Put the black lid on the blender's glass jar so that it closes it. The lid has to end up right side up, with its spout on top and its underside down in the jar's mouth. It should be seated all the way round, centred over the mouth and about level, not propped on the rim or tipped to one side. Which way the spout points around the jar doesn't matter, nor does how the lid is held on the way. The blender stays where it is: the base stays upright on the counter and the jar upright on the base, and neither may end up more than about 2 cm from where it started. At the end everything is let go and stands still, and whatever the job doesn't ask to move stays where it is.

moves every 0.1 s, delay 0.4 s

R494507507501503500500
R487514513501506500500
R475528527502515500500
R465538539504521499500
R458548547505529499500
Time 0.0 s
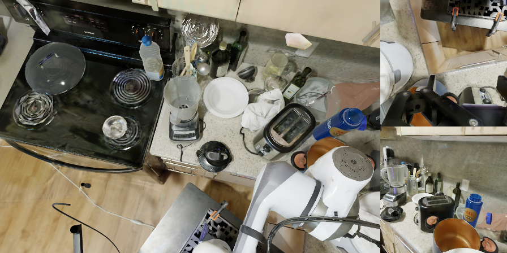C572 R579698255509598484413516547088e502647170

R455552550506534499500
R455554550507539499500
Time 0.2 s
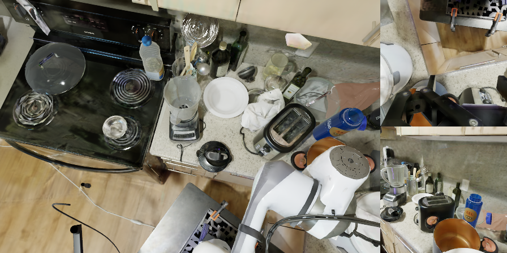C572 R577700256509598484414516549088e502647170

R456554549508542499500
R458554549508544499500
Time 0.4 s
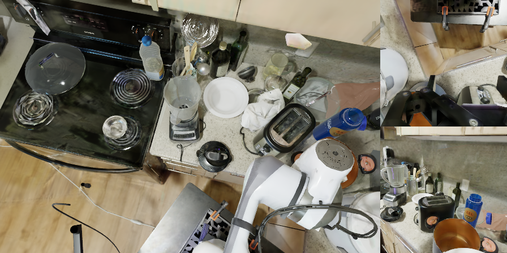C572 R571706261507599485420515558088e502647172

R459554548508545499500
R460557547507544500500
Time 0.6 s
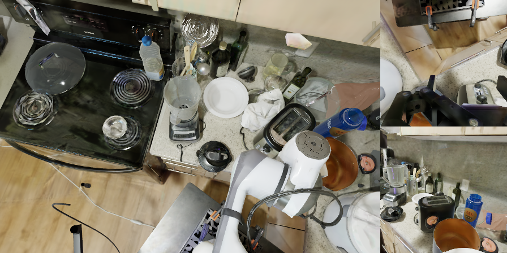C572 R564713269506599486430514571088e501646174

R461559546507543500500
R464563544507540500500
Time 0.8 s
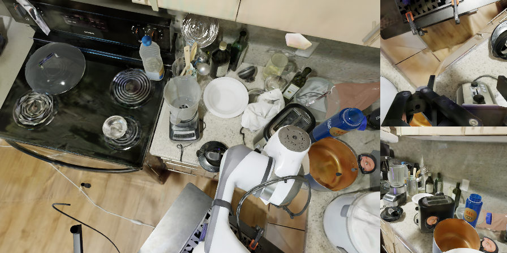C572 R554724278504599490451511586088e501645178

R466567542506538500500
R471569536505530501500
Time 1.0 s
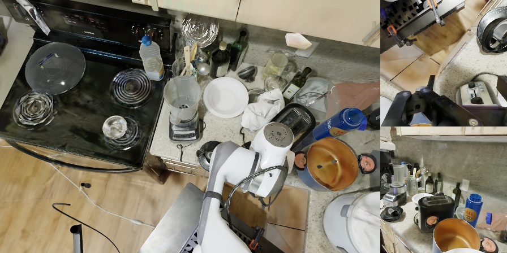C572 R549730283503600492466508594088e500644180

R475569532504523502500
R481563526502515502500
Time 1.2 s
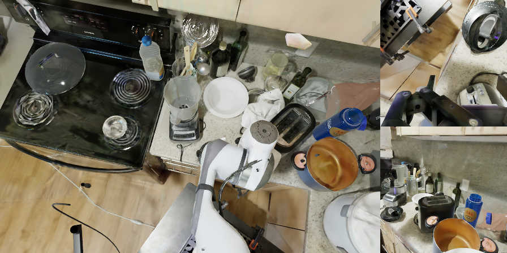C572 R543738290502600495486505599088e500644185

R485556522501509503500
R491543517501505502500
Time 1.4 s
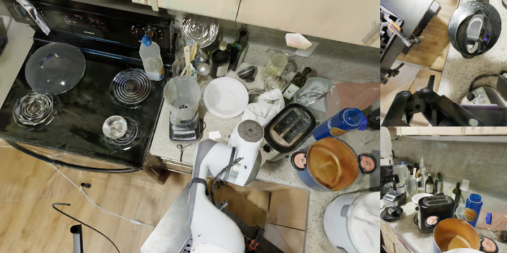C572 R537748296503600498503502600088e502643190

R496533513501503501500
R500520509
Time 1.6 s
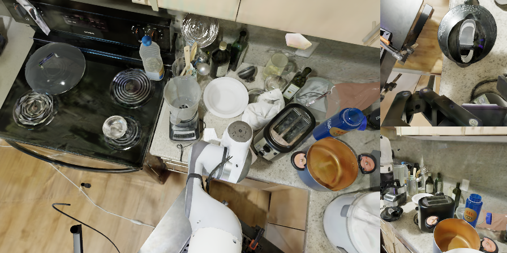C572 R533758299503600499513500599088e504641196

R502510506
R503504505
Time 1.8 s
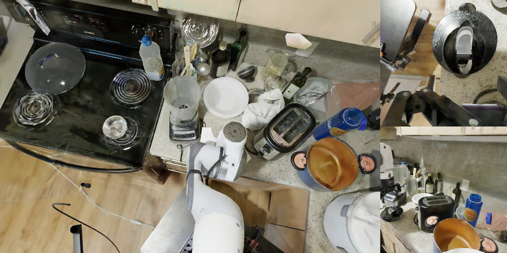C572 R530766302502600500517500599088e508641202

R504501504
R504500504
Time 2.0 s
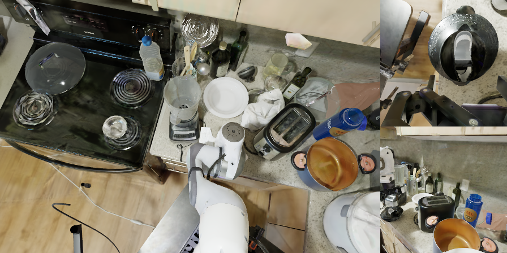C572 R529771303500600500518500598088e512640206

R504500504
R504500503
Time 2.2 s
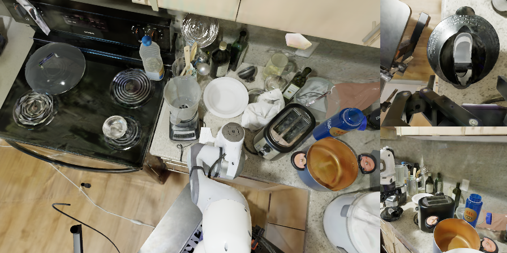C572 R529773304500600500518501598088e513640208

R502500502
R501500502
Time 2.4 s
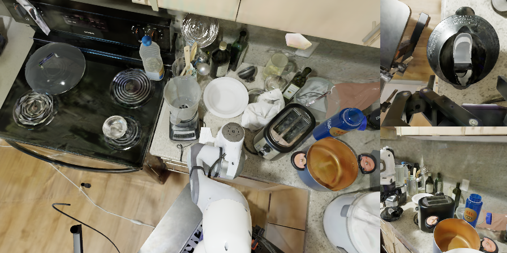C572 R529773304500600500518500598088e514640208

hold
hold
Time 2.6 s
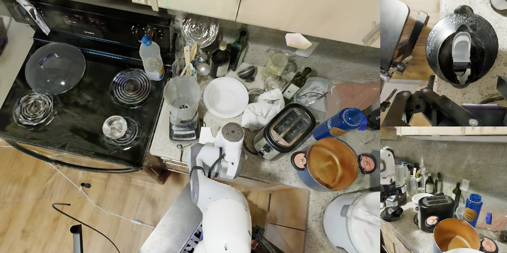C572 R529773304501600500519500598088e513640208

hold
R500511501
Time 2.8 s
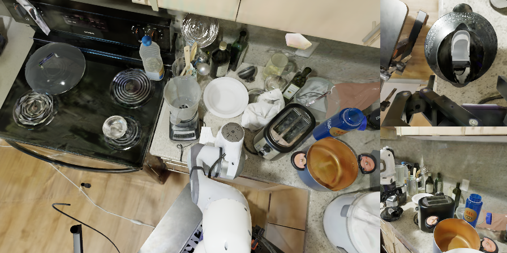C572 R530773304501600500519499598088e513640208

R500522502
R500533501
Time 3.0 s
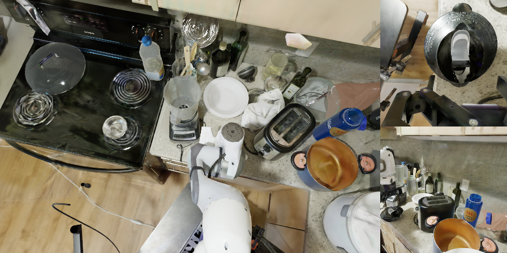C572 R530773304501600500519499598088e514640208

R499541499
R498539498499501502493
R497534498499501503493
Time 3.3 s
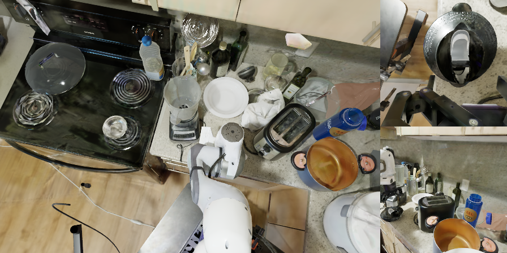C572 R530774305502600501519499598088e514640209

R497525498499501502490
R498519498
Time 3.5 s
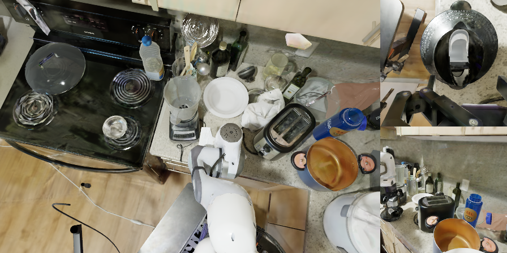C572 R530778305503600501519498598088e518641213

R499513498500500501492
R500509498
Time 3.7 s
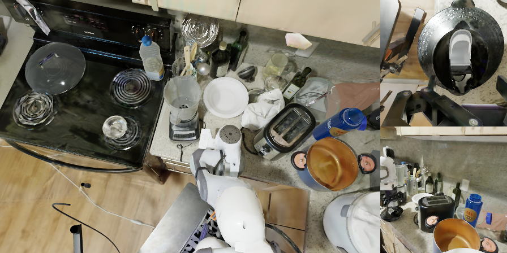C572 R530783305502600501519499598084e523641217

R502507498500500500493
R503506497500500500495
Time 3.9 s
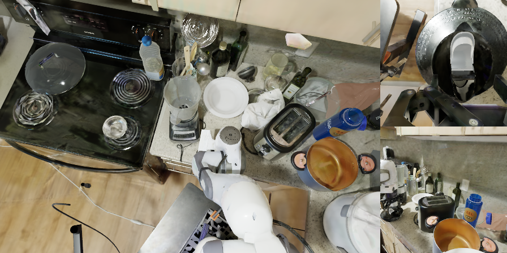C572 R530787305501600500520499598079e527642220

R504505497499500500492
R504504497
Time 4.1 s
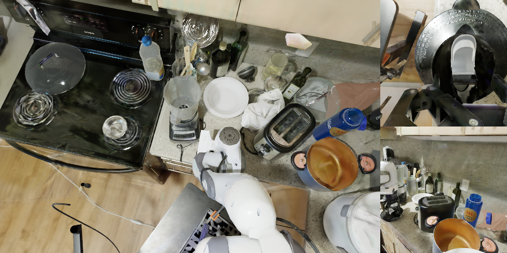C572 R529789306501600500519499598075e529643221

R504503497499500499494
R503502498
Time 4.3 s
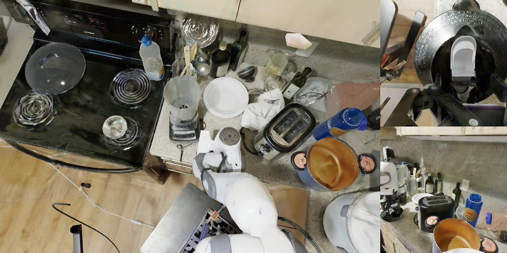C572 R529790306500600501519499598070e530643222

R503502498500501499494
R502502498
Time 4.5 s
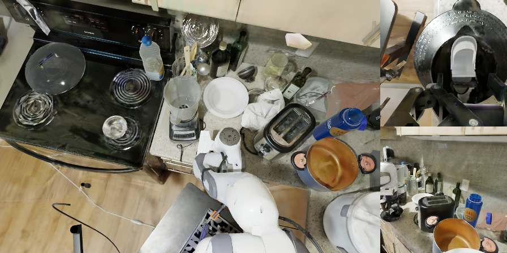C572 R529790305500600500519500598064e531643223

R502502498500500500460
R500501498500500500460
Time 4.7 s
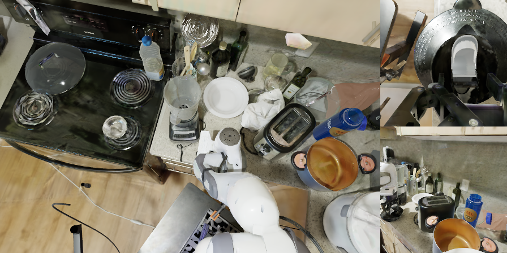C572 R529790305500600500519500598062e531643223

R499501499500499500460
R498500499500499500460
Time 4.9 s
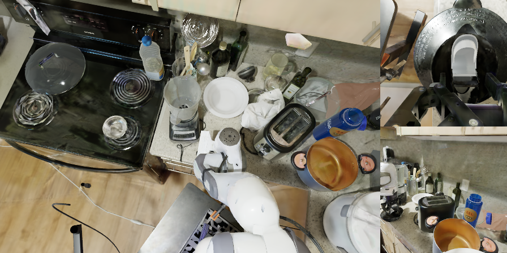C572 R530791305501600500520500598059e531643223

R498500499500499500462
R499500499500499500462
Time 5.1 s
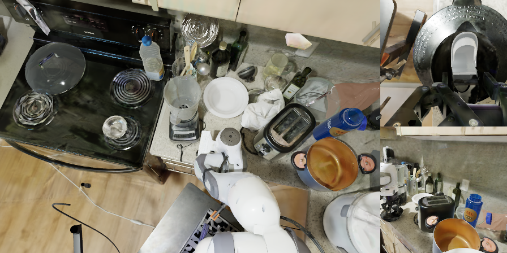C572 R530791305501600500520500598050e531643223

R499500499500499500462
hold
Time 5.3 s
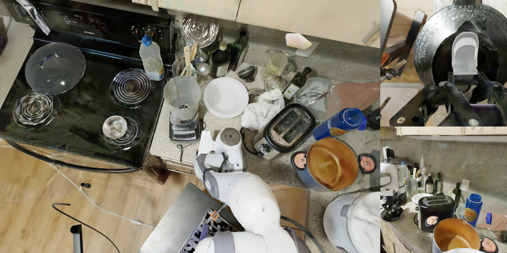C572 R530791305501600500520500598039e531643223

hold
hold
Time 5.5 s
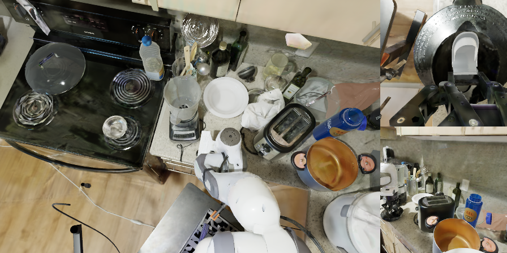C572 R530791305501600500520500598039e531643223

hold
hold
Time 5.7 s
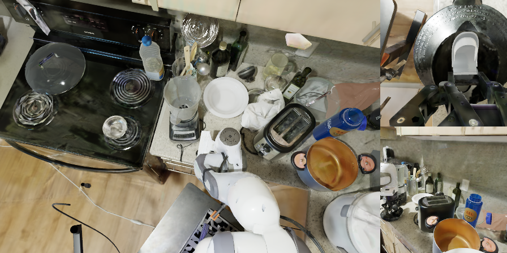C572 R530791305501600500520500598039e531643223

hold
hold
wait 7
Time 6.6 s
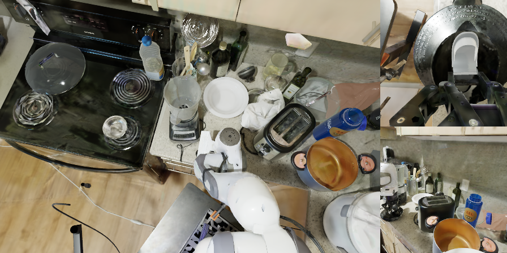C572 R530791305501600500519500598039e531643223

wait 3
R500488499
R500475499
R501450500
R500428500
R499409501499500497490
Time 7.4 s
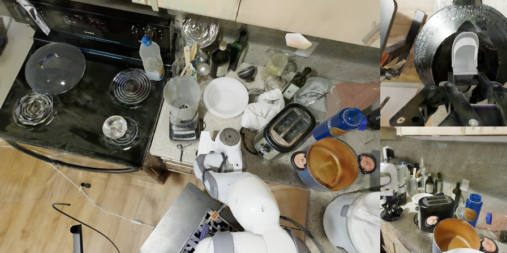C572 R530791305501600500519500598039e531643223

R495398503500499496490
R492394504500499497490
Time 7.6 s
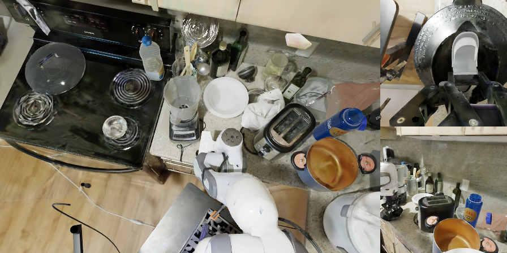C572 R530789305498600501520500598039e528643221

R490394504
R489396504
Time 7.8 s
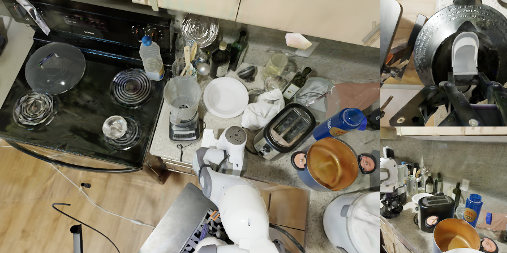C572 R531781305498600500520500598039e521641215

R489399504
R488401505
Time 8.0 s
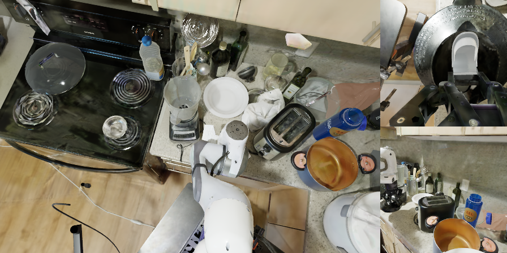C572 R531767306500600501520499598039e512641206

R488402506498500503490
R483404513497500503490
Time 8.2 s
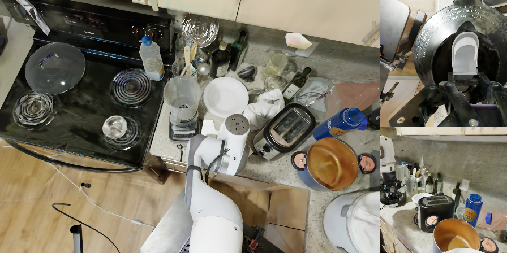C572 R531753306502600502520498598039e505641198

R480405519497500502490
R470419536496501502490
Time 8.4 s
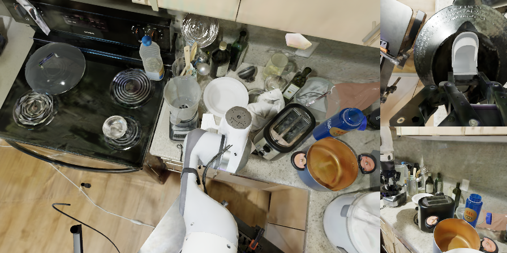C572 R530738307503600502519497598039e501642193

R464433550496502501490
R458459564495503501490
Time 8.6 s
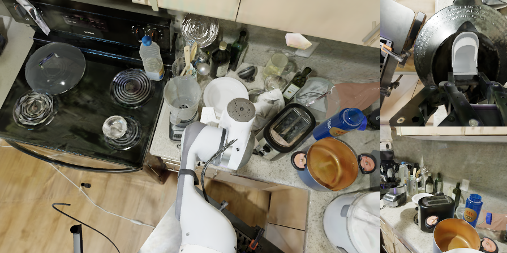C572 R529725308503600503519497598039e499643191

R454478574495504501490
R454492577495504502490
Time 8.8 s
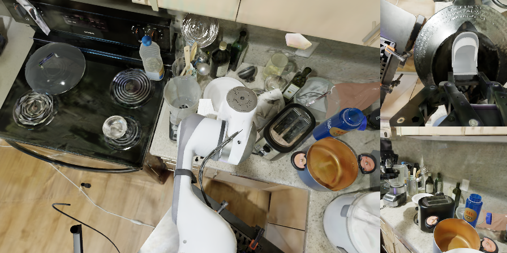C572 R525712310501600504517496598039e500643192

R454497578495505504490
R460496571496505505490
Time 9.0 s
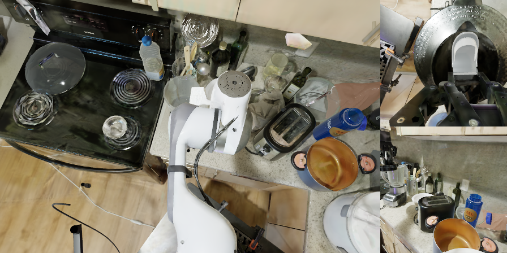C572 R517701319503600505516495599039e504642198

R465496564496506506490
R475496551496506506490
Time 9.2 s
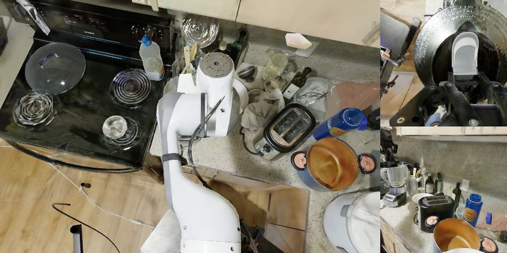C572 R511701326505600504515495599039e509641205

R482495539497506505490
R491492525497506503490
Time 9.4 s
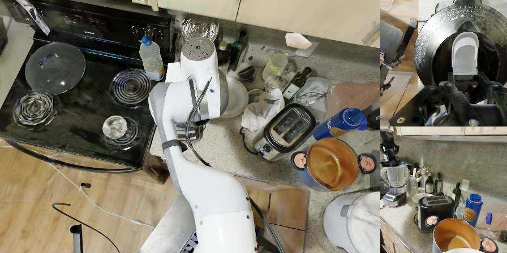C572 R504702336506600504514496599039e518642216

R498489514498506502490
R503487508498506500490
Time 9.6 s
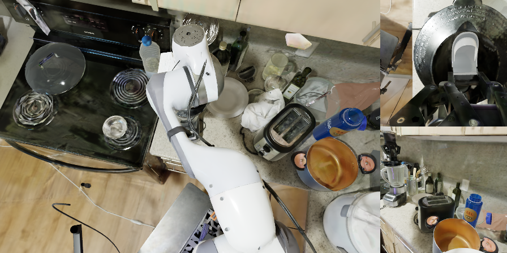C572 R499703344504600503514496599039e526645228

R506487504499506499490
R506488503499506499490
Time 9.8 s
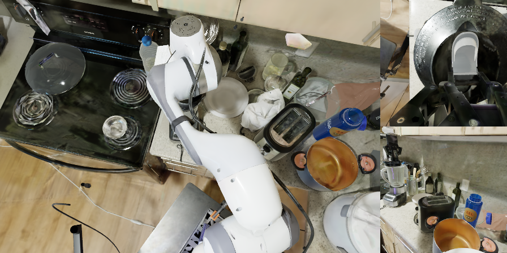C572 R495704350502600502514498599039e529648235

R506490502499506499490
R505491503499505499490
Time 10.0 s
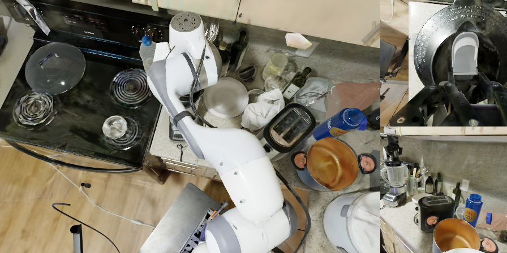C572 R494704351500600501514499599039e530650239

R503493503499504500490
R501496503
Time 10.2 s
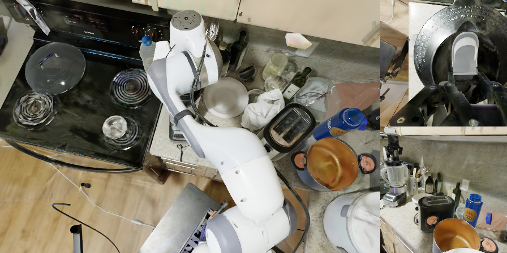C572 R494704352500600501515499599039e530651239

R500498502
hold
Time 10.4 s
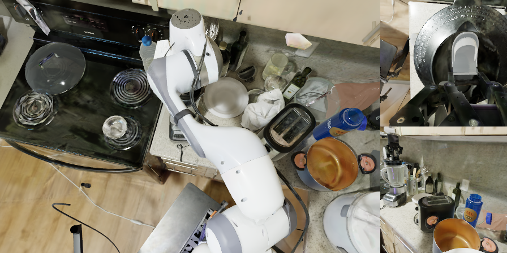C572 R495702352501600500518500598039e531651240

hold
hold
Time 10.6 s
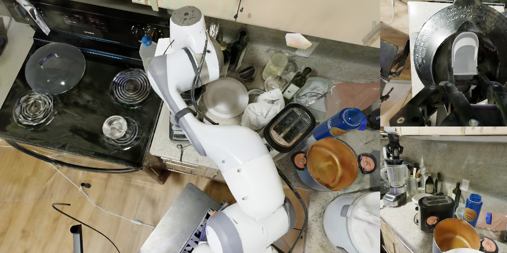C572 R495702352501600500519500598039e531652241

R499499498
hold
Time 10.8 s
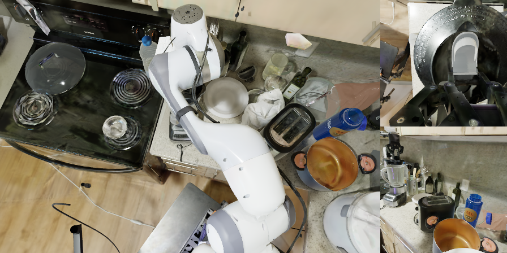C572 R496702353500600499520501598039e531652242

hold
hold
